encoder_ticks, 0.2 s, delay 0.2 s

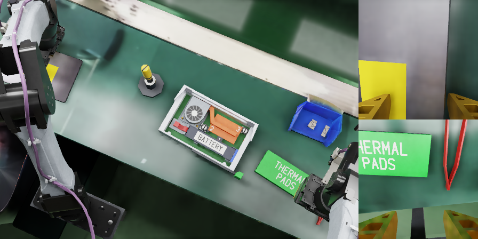R joints -7 79 56 -66 0 -1, 218 -257 103, 0 0 -100, -10 -99 0, 40. L joints 32 125 88 -55 -18 -61, 310 481 17, -18 25 -95, 98 6 -17, 50. Camera 57 -7 1064, 22 9 -97, 39 -92 0
1969,2952,2680,1297,2050,2038,40,2408,3466,3049,1423,1845,1355,50

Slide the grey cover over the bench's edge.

1969,2952,2680,1297,2050,2038,40,2419,3429,3006,1413,1839,1374,50
